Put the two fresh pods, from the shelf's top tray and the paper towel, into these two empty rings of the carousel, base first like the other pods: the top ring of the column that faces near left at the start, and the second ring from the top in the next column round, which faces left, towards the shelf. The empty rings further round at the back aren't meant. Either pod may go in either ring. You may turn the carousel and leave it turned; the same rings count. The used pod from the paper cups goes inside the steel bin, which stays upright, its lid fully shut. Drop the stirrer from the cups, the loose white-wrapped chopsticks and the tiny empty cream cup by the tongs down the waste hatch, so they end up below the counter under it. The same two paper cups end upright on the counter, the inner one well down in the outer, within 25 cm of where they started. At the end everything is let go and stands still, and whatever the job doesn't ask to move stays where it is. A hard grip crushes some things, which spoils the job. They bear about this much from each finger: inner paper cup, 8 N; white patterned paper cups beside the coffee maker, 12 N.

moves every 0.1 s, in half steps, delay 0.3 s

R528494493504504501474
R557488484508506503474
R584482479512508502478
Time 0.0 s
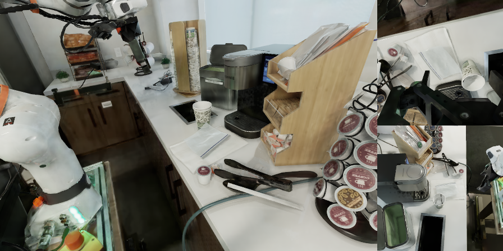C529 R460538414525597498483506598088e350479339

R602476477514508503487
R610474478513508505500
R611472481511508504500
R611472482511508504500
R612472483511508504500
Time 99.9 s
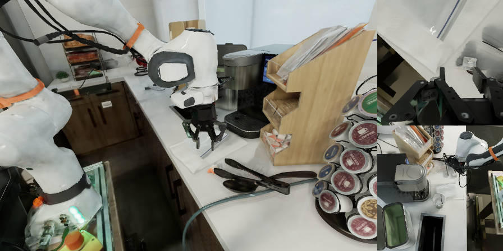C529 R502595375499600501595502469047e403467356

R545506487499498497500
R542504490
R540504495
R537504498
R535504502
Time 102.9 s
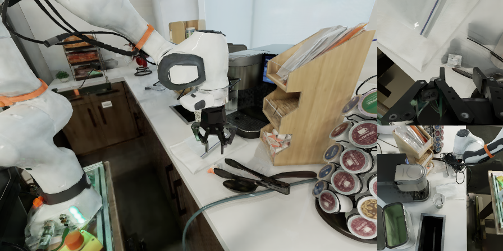C529 R509596371500600500595500469047e409468356

R502550501500510500500
R504568501500512500500
R506576502499514502500
R509574503499512502500
R512554502499510502500
R514544503498508499500
R514536503498508499500
R514534503498508499500
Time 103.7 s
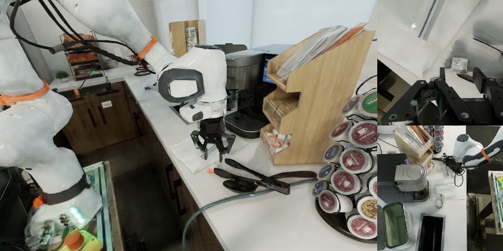C529 R508605371500600501593501464046e413469356

R512534502500506500500
R511534504500506500500
R510534502500506500500
R510532502500506500500
R510528502
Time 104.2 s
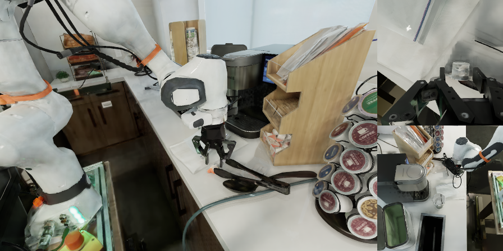C529 R509609371500600500592500461046e418470356

R510522502
R510518502
R511514500
R511512500
R509512499
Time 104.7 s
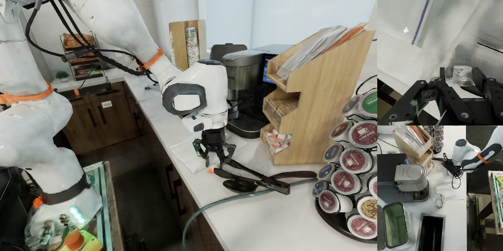C529 R509613371499600501592501460046e420471356

R509512499
R508510501
R508508501
R508504501
R508500501
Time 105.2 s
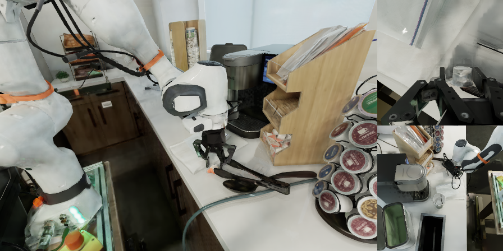C529 R509613371500600500591500459046e421471356

R506498500
hold
hold
hold
hold
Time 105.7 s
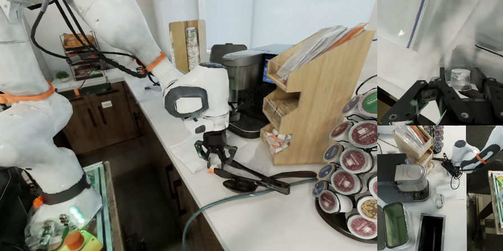C529 R510614372500600500591500459046e423472356

hold
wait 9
R496500499499500502460
R498500499500500500460
R498498499500500500460
R500498500500500500467
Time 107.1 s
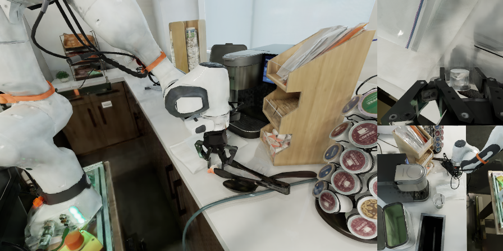C529 R510614372500600500591500459045e423472356

R500498500500500500476
R500498500500500500478
R500498500500500500478
R500498500500500500478
hold
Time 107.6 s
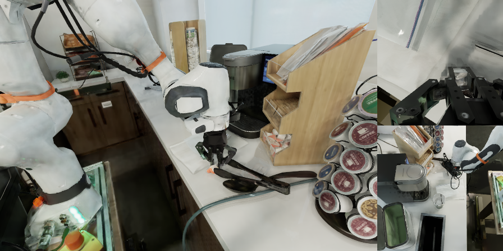C529 R510614371499600500591501459022e422472356

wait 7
R501460503
R502420505
R498394518
R492382533501496498490
R475408559503490499490
R459438579503486499490
R454468586504486499490
R448488590504484501490
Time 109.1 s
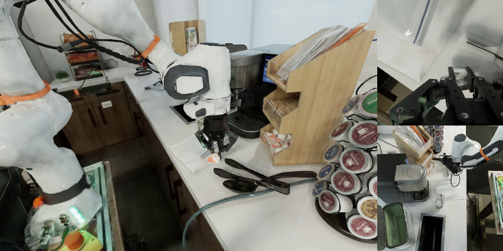C529 R511601373499600498592500460022e414469357

R445498588506484502490
R442502590506484502490
R453502570506488500490
R451500572506488500490
R450498573504488499490
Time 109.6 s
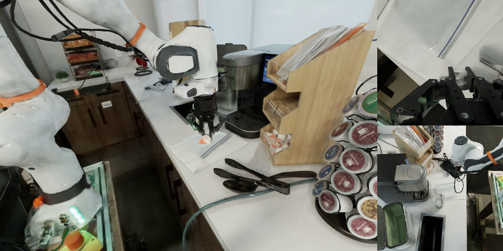C529 R504593388500600498596499472022e405467358

R446498585504486501490
R453500570504488501490
R452500574506488502490
R452498574506488502490
R447498583506486502490
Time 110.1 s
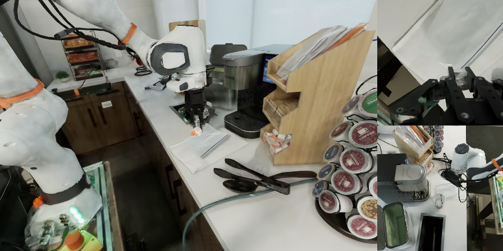C529 R497592401500600498598499483022e402467360

R454500568506488502490
R455498573506488502490
R453498577506486502490
R450496586506484502490
R458496574506488502490
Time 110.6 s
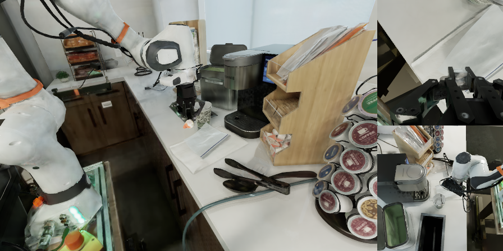C529 R489591414501600498600499493022e400467361

R459496579506488502490
R460496581505488504490
R455496590505486504490
R463498578505488504490
R467502586504488506490
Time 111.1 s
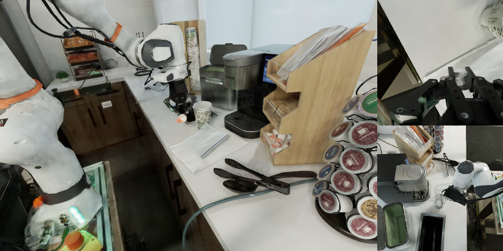C529 R482590425502600498600499503022e398467362

R469506591504486506490
R470508602504484506490
R478510584502488505490
R484514586502486505490
R493516591501484504490
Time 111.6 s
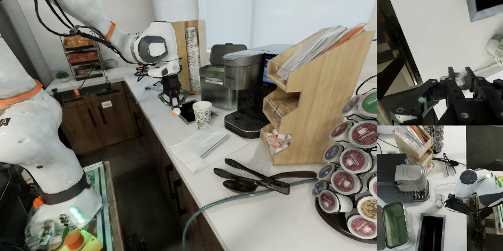C529 R475588438502600499599498513022e398467364

R493516602501482504490
R498518612501480504490
R502522618500480506490
R508524620502480507490
R516526621502480507490
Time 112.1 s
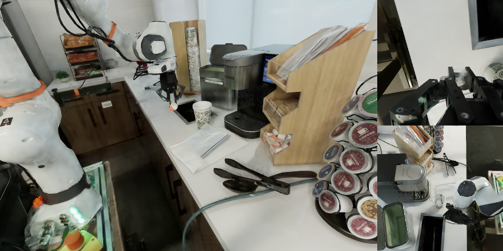C529 R471587452502600499597498524022e403468368

R522530621502480507490
R526530622502480505490
R520528597502486505490
R522530597502486507490
R524530598502484507490
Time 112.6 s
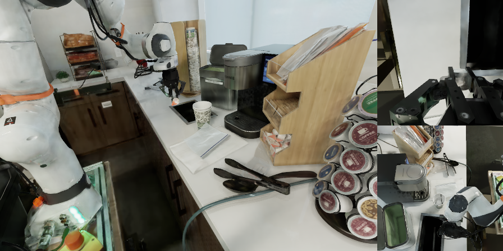C529 R472589471502600499592498539022e416473377

R528528610502482505490
R524528594502484505490
R526540594502482505490
R528550593502482505490
R529554591502480505490
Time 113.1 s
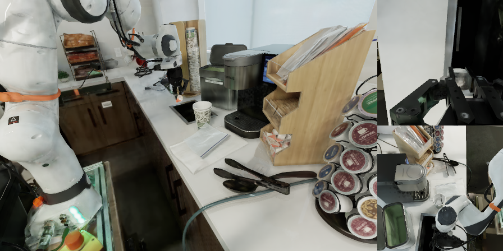C529 R476591486502600499588499547022e427481385

R527572584502484505490
R524588575502486507490
R522592563502488505490
R518602551502490505490
R517606542502492505490
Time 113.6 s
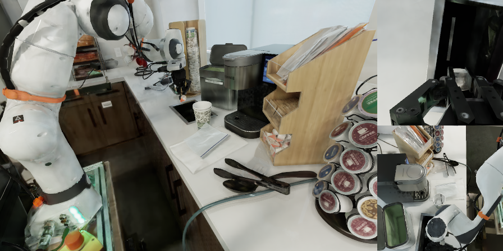C529 R480597499502600499584499554022e434491394

R516608538503494503490
R513590534506494502490
R513582534508496501490
R509572533508496501490
R510564531508496501490
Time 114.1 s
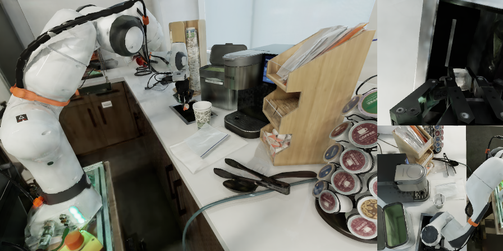C529 R482613503500600496582502557022e439501402

R509558529508496501490
R507552528508496501490
R507546528508496501490
R506542525508496501490
R506540525508496501490
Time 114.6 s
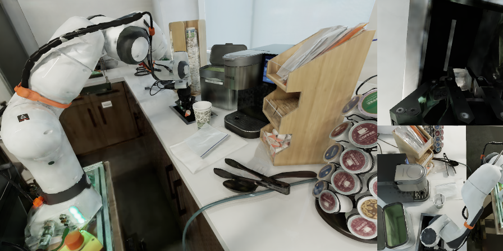C529 R483623504500600496582502557022e441507405

R504540525508498501490
R504540525508498501490
R504534523508498501490
R504530523508496501490
R504524523508496501490
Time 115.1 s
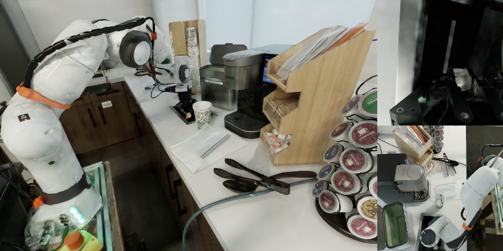C529 R484627505500600496582502557022e442510407

R503520522508496501490
R503520522508496501490
R501520520508496501490
R501518515506498502490
R500514511
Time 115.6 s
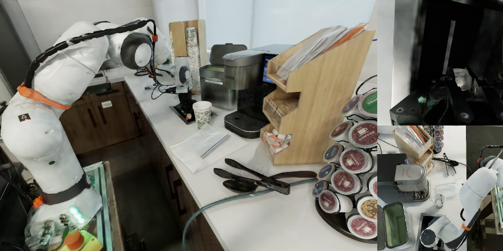C529 R484629505500600497582502557022e442512407

R502506507
R501500504
R499496502
R497496501
R496496499
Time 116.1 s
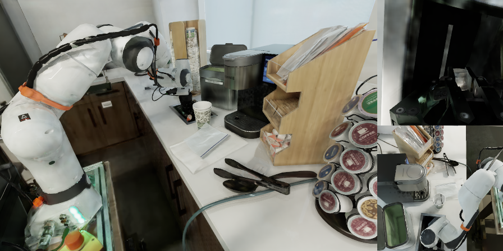C529 R484632507500600499581500559022e443514408

R495498496
R495498496
R495498496
R495498496
R495498496
R498498495
R498498495
R498498495
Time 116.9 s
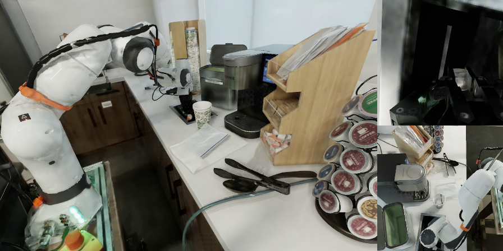C529 R484632508500600500581500559022e443514408

R498498495
R498498495
R498498495
R498498495
R498498495
R499498496500500500528
R499498496500500500528
R499498496500500500528
R499498497500500500519
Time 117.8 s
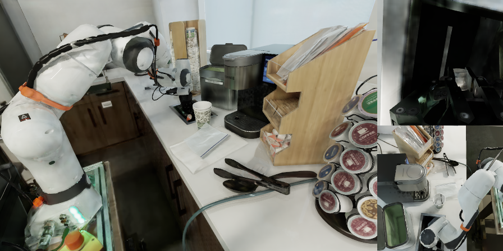C529 R484632508499600500581500558022e443514408

R501498498500500500510
hold
hold
hold
hold
